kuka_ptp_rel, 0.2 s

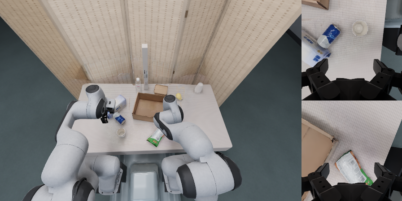R joints 6 -28 4 -162 -6 131 38, 333 -214 199, -3 -11 -99, -93 -35 6, 85. L joints 0 -41 0 -153 1 112 44, 330 251 310, 0 2 -100, -100 -1 0, 85. Camera -103 -47 1197, 54 -2 -84, -1 -100 1

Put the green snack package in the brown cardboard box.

R: PTP_REL {A1 0.65, A2 4.79, A3 1.74, A4 0.51, A5 -2.93, A6 2.99, A7 -0.86}
